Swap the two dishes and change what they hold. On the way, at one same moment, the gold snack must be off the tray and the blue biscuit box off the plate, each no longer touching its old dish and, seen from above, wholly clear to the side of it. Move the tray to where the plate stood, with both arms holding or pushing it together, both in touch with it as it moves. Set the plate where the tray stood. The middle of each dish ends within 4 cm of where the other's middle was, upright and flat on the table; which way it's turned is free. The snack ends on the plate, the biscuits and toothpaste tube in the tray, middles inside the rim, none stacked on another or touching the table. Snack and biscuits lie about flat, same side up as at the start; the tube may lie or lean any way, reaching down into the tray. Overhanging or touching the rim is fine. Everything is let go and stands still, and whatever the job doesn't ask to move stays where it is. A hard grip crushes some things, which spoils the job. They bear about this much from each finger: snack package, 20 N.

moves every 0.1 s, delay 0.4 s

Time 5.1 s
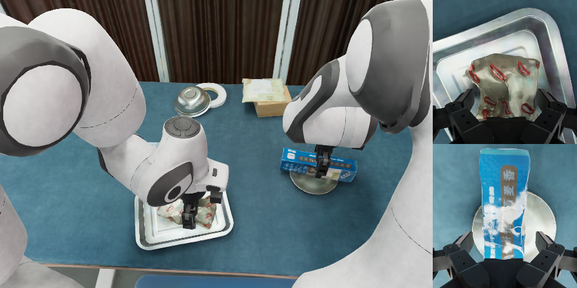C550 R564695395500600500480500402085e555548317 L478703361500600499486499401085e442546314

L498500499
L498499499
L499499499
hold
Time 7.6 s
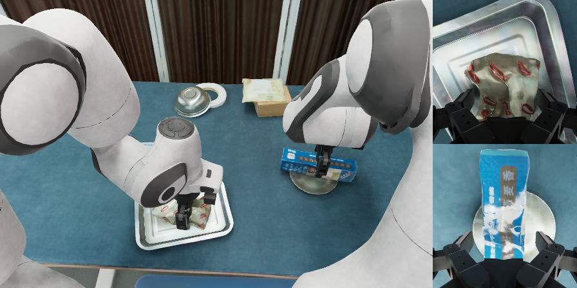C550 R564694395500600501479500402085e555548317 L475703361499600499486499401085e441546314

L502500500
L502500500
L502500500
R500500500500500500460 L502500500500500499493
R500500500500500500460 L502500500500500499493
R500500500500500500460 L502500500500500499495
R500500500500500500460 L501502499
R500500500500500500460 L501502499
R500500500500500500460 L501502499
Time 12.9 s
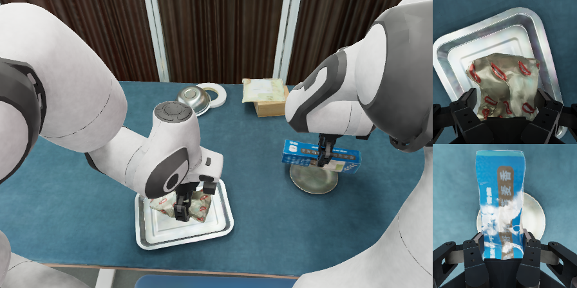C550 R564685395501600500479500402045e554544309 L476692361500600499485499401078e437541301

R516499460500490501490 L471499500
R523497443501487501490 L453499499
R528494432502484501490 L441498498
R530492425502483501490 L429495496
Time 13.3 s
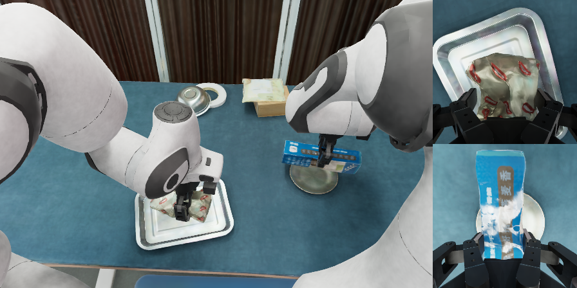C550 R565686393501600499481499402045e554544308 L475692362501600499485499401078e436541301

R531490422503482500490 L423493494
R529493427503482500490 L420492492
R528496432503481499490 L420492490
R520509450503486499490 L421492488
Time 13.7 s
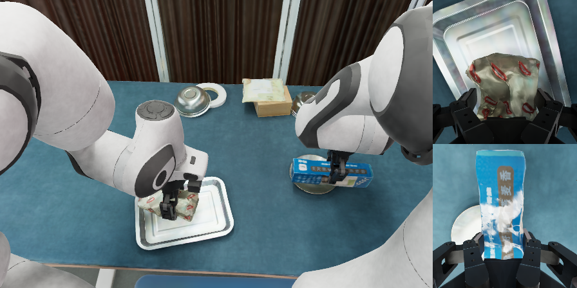C550 R571687377500600497494497400045e555542300 L462694363501600498485498401078e434541301

R514521465503490499490 L422492486
R508526480503494499490 L422493485
R505527489502496499490 L423493484502502501500
R505525494501497499490 L424494482
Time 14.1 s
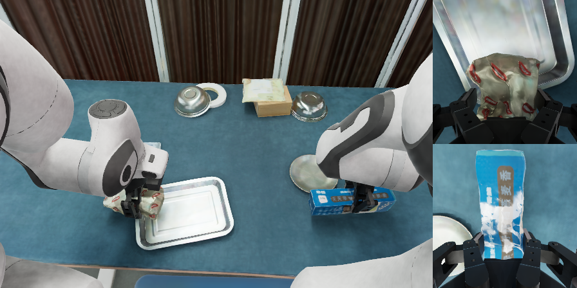C550 R578687357499600498509498400045e556539288 L439693364501600498487498401078e428540297

R505522497 L425494481
R504516499 L427494480
R503510499 L428494480
R502506500500499500523 L433498483
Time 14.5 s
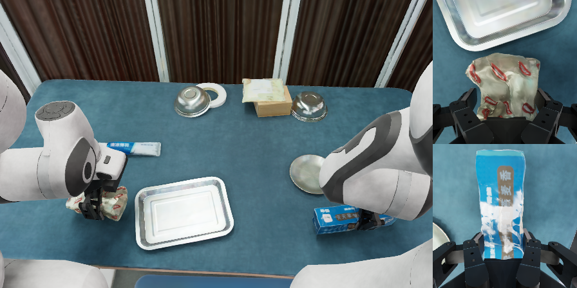C550 R579693352500600500513500401045e557540289 L416692362501600499487499401078e423540294

R502503502500499500523 L437501486
R502502502500499500523 L454514490
R502502502500499500517 L468526493
R502497502500499500508 L484531495
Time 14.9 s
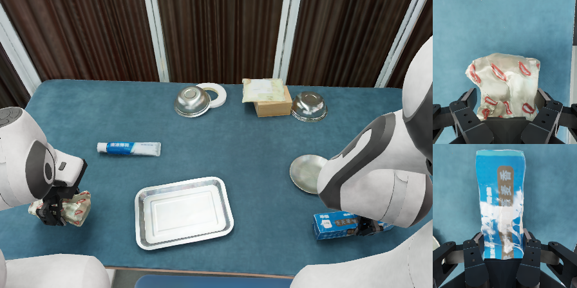C550 R579697351500600500513500401045e558540294 L394692358501600500487501401078e419540293

R502492502 L493532496
R502476501 L498526498498501501500
R501460500 L500520500
R499452509500490500482 L501512501
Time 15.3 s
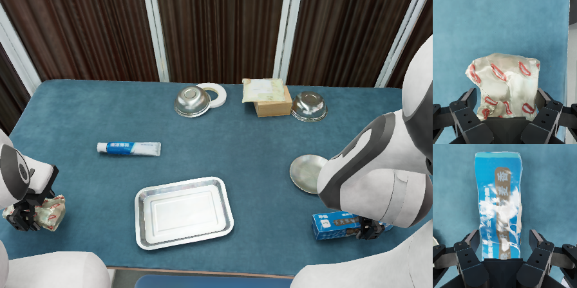C550 R579696351500600500514500401068e558540293 L382695356501600502487502401078e416541298

R498448518501482499482 L501506501
R497463529501469499485 L501502501499501500507
R494480537499461499495 L500500501500501500507
R493495542498456499500 L501500501500501500505
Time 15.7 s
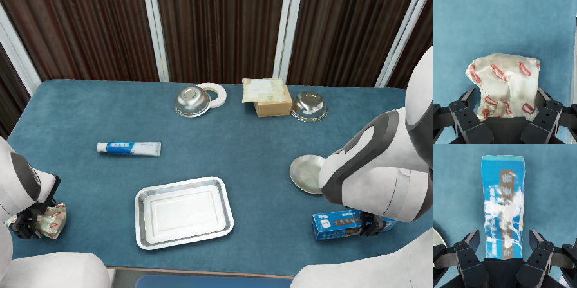C550 R579691353499600499516500401065e557540288 L382702355500600500486500401078e415543308

R494505544496454498500
R495512546496454498500 L501496500
R496515548495454498500 L501491500
R497515549496455499500 L501486500
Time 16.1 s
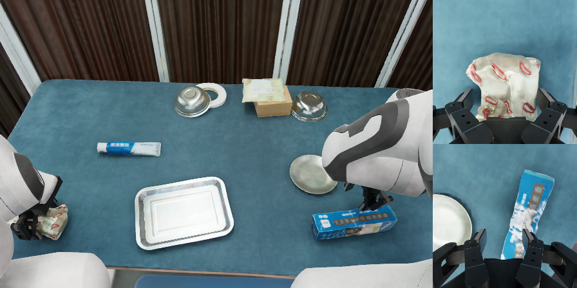C550 R578681364500600503549503413050e555539283 L382702355500600500486500401085e415544310

R497514549496455499500 L501481500
R498512540496464499500 L504475499
R498510531496472499500 L506471498
R498507518497483499500 L507461496
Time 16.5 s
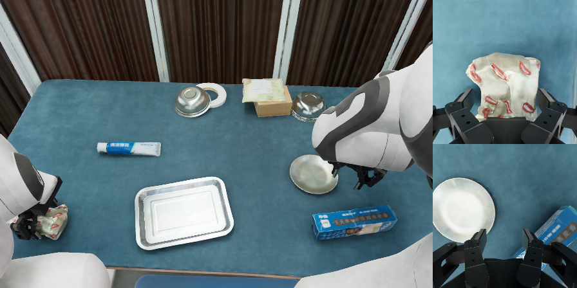C550 R576683377500600503583501445050e556541294 L381702355499600500484500401085e415543309

R497504509497491500500 L507453495
R497502503497496500500 L505455493
R497500500 L503460492
R497499500 L503473491
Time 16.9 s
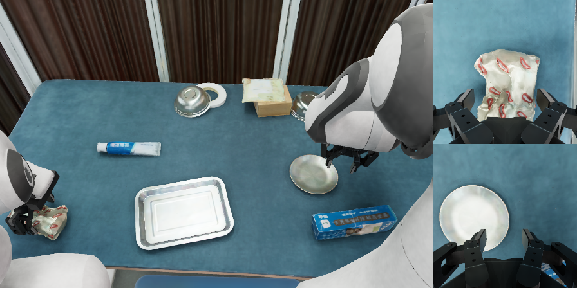C550 R576686388502600502597499474050e555543305 L381696357499600500483500401085e415541301

R498499500 L504485490
L505493489
L505497488
L504498488497498500500
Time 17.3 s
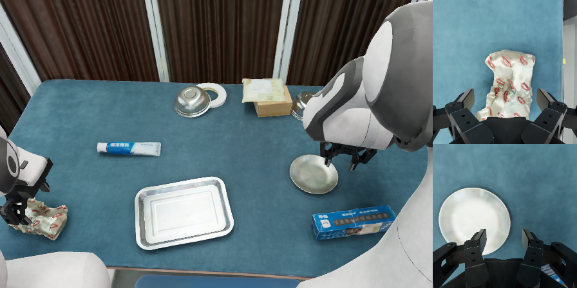C550 R576687388502600501597499477050e555544307 L381685358500600501484501401085e417539288

R502501499 L504498489
R502501499 L503497491
R502500499 L502497495
L502497497
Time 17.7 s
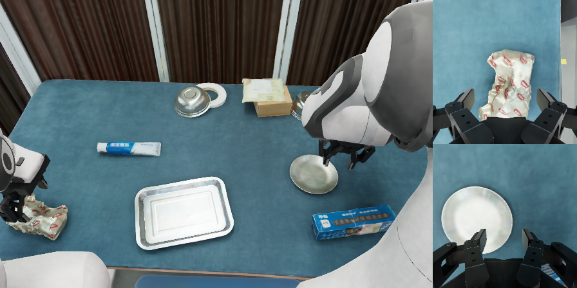C550 R575686389501600500598499478050e555544307 L381684357500600501484501401085e417539284

hold
hold
hold
hold
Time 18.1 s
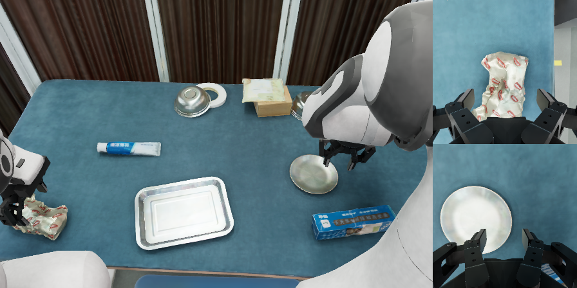C550 R575687388501600499597499477050e555544308 L382684355500600499486499401085e418539282

L499502501
L499502501
L499502501
L499502501
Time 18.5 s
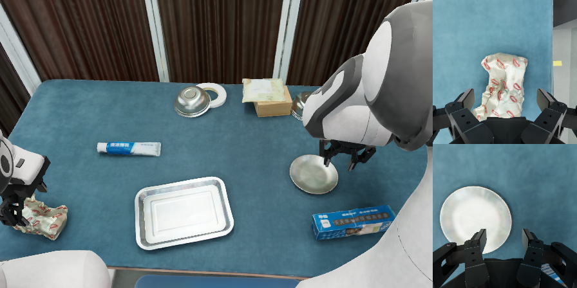C550 R575687388501600499597499478050e555544308 L382683355500600500486500401085e418539281

L499502501
L499502501
R501505502 L502501502500498500465
R501511504 L506500504500495500465
R502523506 L516499507500487501469
R502535508501499500500 L526498509500481501478
R502539508 L535498510500473500488
R501538506 L541497509501468500500
R501531505 L545495506501462500500
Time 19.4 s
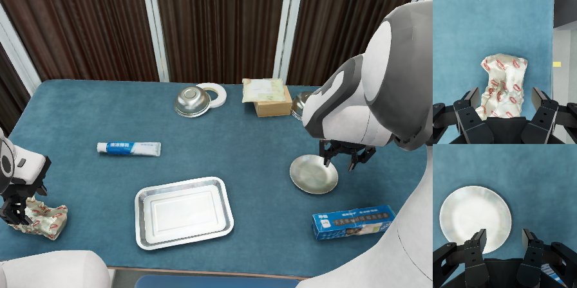C550 R575687388501600499597498478050e555545310 L383684355500600499490499400062e419539282

R501524505 L547493504501458499500
R498518505 L547492500501455499500
R496514505 L547492496501454499500
R492511504 L547493498501454500500
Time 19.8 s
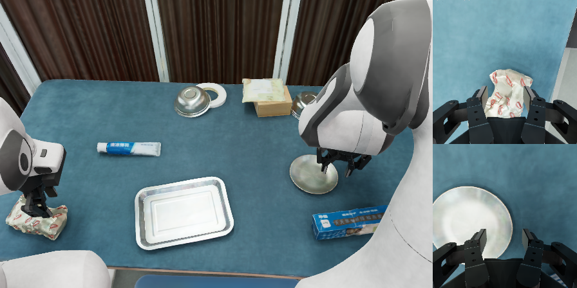C550 R575697389502600498598498478050e555548316 L393684358498600498519498402050e421539282

R490510503 L548495501502455500500
R485508504 L548497507502456500500
R481506505 L548500513501456499500
R475506507 L549502512501455499500
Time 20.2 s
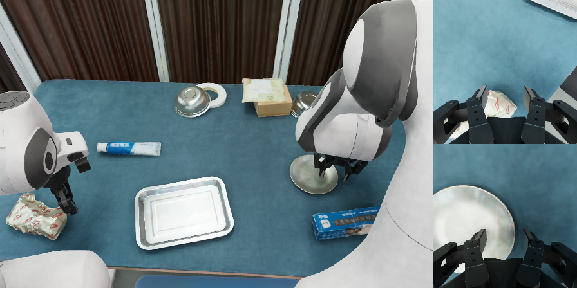C550 R574701389502600498598498479050e555550320 L406683358498600496560498420050e426539280

R470506508 L550504512500453499500
R466507509 L551506507500455499500
R465507509 L551508502500457499500
R466507509 L548508497501462499500
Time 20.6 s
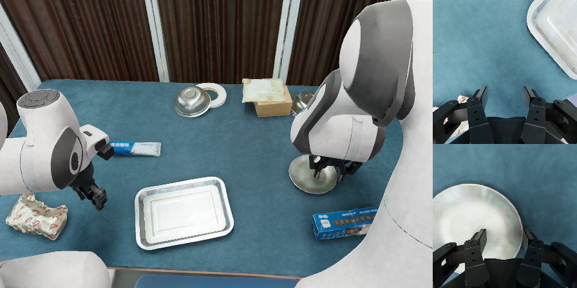C550 R571701389501600498598498480050e554550321 L419683359498600497589500453050e430539279

R467507509 L544507494501467498500
R468507509 L534505495502475498500
R468507509 L524503496502481498500
R468506509 L514502498503488499500
